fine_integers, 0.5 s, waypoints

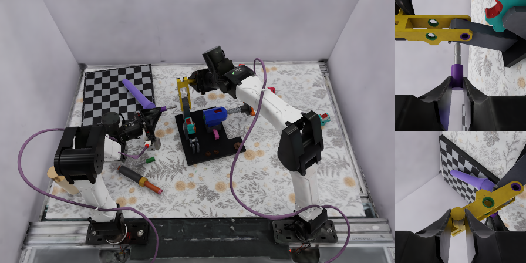R 471 50 224, 64 36 -68, -68 -17 -72, 17. L 403 180 131, 48 -87 -7, -26 -7 -96, 16. Camera -181 24 963, 51 2 -86, 0 -100 -2
47116,4966,22413,-19214,13804,-4349,1692,40313,18013,13099,-8124,20228,-20215,1637

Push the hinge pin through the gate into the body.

47234,4993,23708,-19032,13486,-4557,134,40297,18012,13087,-8126,20229,-20215,0
